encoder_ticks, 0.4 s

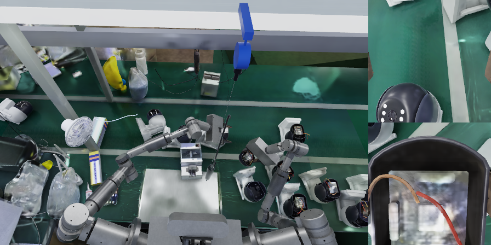R joints 125 -111 -51 -111 10 124 32, 448 -310 232, 25 31 -92, -56 -73 -40, 73. L joints 17 106 -54 -60 -58 54 34, 545 -195 287, 17 -74 -65, -96 3 -29, 78. Camera -103 36 1376, 55 2 -83, 4 -100 1
3465,780,1463,786,2161,3456,2410,73,2238,3257,1437,1368,1390,2659,2435,78

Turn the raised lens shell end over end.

3611,734,1606,927,2073,3391,2710,62,2238,3257,1437,1368,1390,2659,2435,77
